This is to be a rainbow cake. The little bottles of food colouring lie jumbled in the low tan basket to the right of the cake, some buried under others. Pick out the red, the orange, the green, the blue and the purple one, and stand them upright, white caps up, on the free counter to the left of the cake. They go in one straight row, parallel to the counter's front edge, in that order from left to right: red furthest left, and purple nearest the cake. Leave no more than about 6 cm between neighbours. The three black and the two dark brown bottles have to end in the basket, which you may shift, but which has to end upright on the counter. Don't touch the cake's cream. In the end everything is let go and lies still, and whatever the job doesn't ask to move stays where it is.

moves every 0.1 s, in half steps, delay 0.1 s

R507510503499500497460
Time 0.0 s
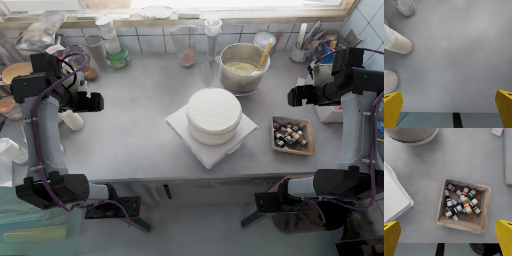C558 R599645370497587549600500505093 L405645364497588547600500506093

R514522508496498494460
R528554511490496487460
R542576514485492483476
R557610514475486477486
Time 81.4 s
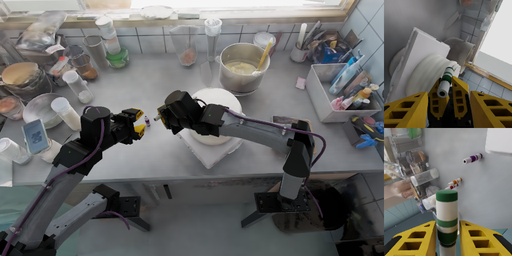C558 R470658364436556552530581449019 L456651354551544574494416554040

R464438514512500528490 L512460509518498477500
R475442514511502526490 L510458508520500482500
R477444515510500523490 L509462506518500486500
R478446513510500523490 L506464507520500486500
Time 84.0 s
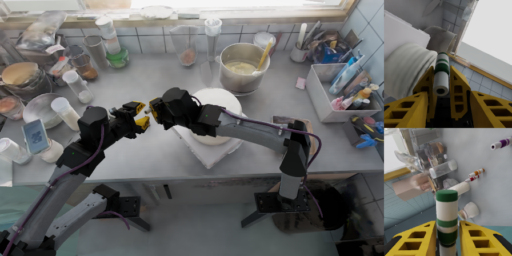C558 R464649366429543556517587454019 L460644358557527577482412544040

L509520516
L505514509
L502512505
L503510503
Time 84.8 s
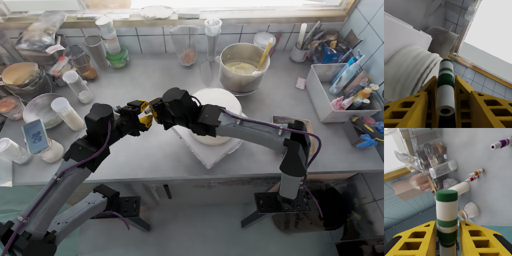C558 R464650366429543556517587454019 L462647361558528577484412545040

L499504502498500499467
L499500502500500500467
L500500500500500500485
L500498500500500500493
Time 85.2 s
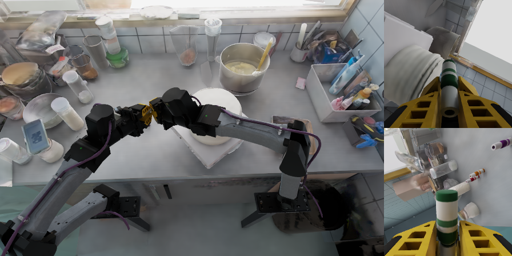C558 R464650366429543556517587454019 L462648361558529576484412545015

L500498500500500500493
L500498500500500500493
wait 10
R501502498498498499520
R501502498498498499520
R501500498500498500515
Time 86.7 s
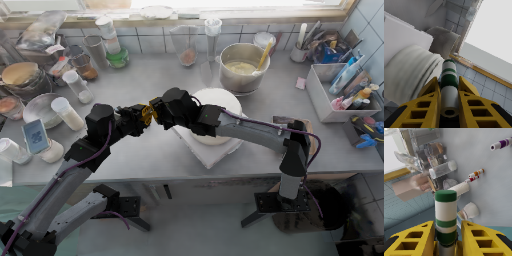C558 R464650366430544556518587454030 L462648361558529576484412545015

R499494502
R499492502
R499490502
R511488500502502501500 L493506497497502503490
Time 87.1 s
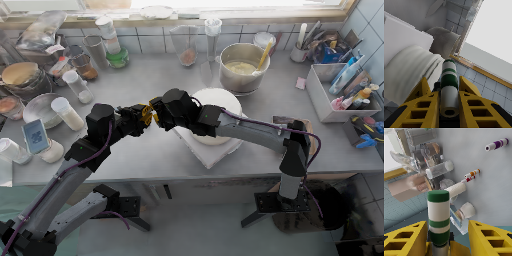C558 R464652366430546555520586453037 L462648361558529576484412545015

R525488497501504496500 L487512495493506506490
R566488491501508486500 L458524503489506523490
R606488486501514475500 L434530511485506539490
R661484483502518462500 L402528526483506564490
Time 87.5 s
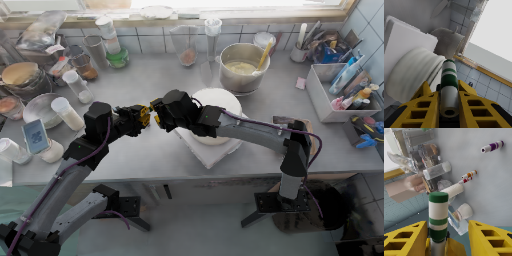C558 R467654365432549554523585452038 L458649362557534575489413548015

R694474488503522454500 L388538527481514583490
R711474492502522451500 L388564527470526598490
R720484502499524448500 L392582518461536605490
R722504503493522448500 L406596509453552604490
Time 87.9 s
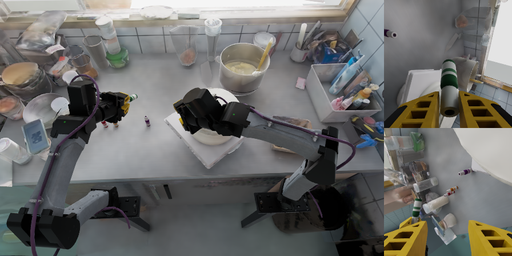C558 R491650361445560558535579450038 L439650373539556573521418552015

R720514498487520446500 L410594499449560603490
R717518495482516448493 L419602494444568594490
R715518489480514452492 L428608487437574589490
R710522483474510456495 L441614481432580576490
